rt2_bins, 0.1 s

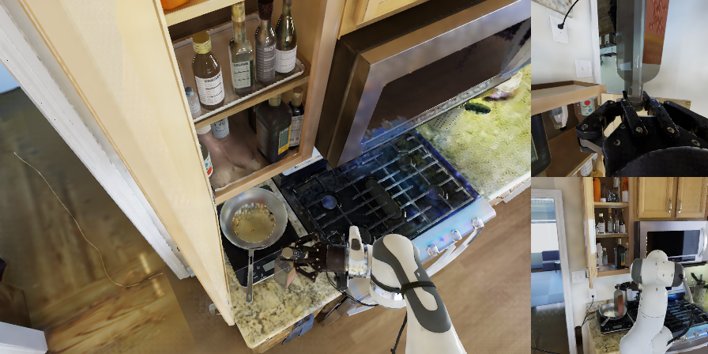R 531 78 460, 40 90 -15, -91 41 2, 31. Camera 259 224 1419, 47 -15 -87, -29 -96 1

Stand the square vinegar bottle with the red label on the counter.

0 126 128 121 129 128 129 255
